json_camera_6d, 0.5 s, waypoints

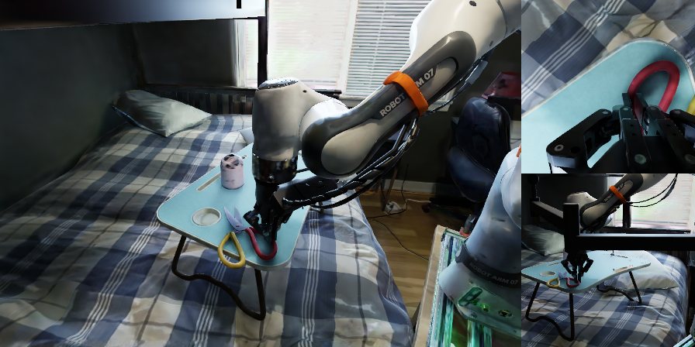R 23 144 613, -2 87 50, -82 27 -50, 12. Camera 734, 0 -85 -52
{"arm": {"position": [0.023, 0.144, 0.613], "rotation": [0.568, 0.422, -0.707, -0.823, 0.270, -0.500], "gripper": 0.012}}

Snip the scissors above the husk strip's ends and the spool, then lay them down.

{"arm": {"position": [0.043, 0.099, 0.605], "rotation": [0.651, 0.390, -0.652, -0.759, 0.316, -0.569], "gripper": 0.000}}
